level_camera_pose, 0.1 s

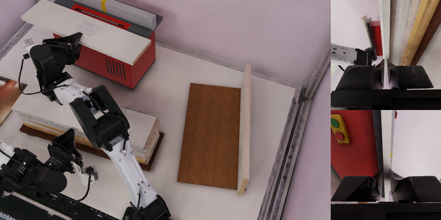R -287 831 873, 11 4 99, 2 -100 4, 15. L -274 923 563, 52 14 85, -5 99 -13, 4. Camera 1073, 0 82 58, 100 0 0
R428708468511504599502400504015 L431731391552514585495599487004

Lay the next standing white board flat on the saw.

R428707468509499600502400499000 L431731391552514585495599487005
